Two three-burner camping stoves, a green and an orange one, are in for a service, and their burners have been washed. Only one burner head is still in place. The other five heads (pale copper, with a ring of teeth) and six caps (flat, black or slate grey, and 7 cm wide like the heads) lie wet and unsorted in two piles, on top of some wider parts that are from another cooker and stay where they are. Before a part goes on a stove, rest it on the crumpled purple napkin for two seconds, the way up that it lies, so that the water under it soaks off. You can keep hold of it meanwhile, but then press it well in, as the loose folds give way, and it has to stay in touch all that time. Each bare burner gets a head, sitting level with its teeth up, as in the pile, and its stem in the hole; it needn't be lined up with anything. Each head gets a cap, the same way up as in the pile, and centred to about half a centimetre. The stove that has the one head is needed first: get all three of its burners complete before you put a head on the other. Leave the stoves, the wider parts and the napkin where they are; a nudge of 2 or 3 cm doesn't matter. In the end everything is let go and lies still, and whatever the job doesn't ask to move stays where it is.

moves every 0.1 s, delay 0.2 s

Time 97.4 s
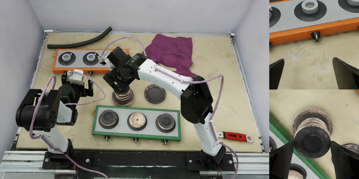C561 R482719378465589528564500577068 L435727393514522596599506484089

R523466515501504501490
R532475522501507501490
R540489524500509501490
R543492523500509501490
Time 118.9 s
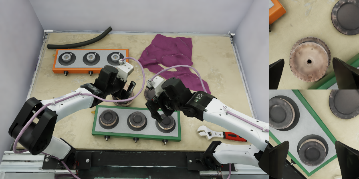C561 R524712348454579541567500574087 L485720379547564561579500439089

hold
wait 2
L500500500500500500467
L500500500500500500467
L500500500500500500477
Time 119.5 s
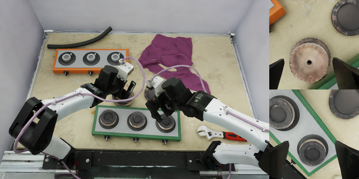C561 R524712348454579541567500574087 L486720379547563561579500439084

L500499500500500500484
L500500500500500500484
L500500500500500500484
L500493500
L500485500
L503473504
L505462508
L514463520
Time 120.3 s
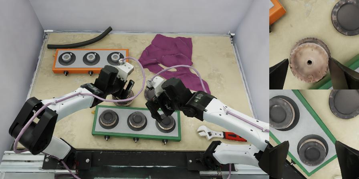C561 R524712348454579541567500574087 L485720379547564561579500439073

L521473528
L524491532
L524504532
L525503533
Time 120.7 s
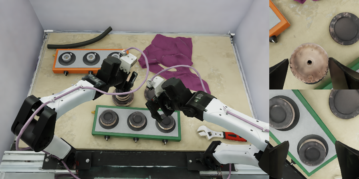C561 R524712348454579541567500574087 L490711385548562562579500439073

L528495536
L529491538502500498490
L530492538502500498490
L528495537
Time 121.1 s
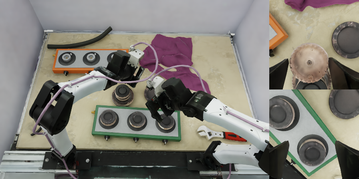C561 R524712348454579541567500574087 L497717395546566560579500439073

L528497535
L527498534
L528497534
L527497534
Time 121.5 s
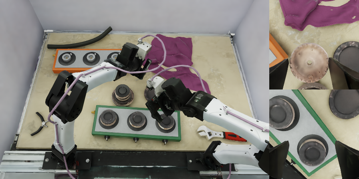C561 R524712348454579541567500574087 L505719407547565560579499439073

L527498534
L526498534
L526499533
L526499533500499499490
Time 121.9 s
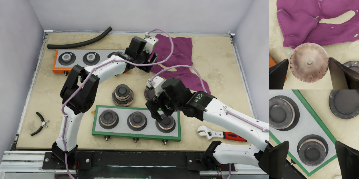C561 R524712348454579541567500574087 L514721418547564560579499439073

L526500532
L526500531503499498490
L524500529505500496490
L516498518504500497490
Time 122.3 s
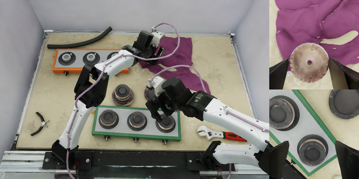C561 R524712348454579541567500574087 L523724430548563562580499439073

L509502509503500498490
L504503503502500499490
L503503501
L501508500501500500490
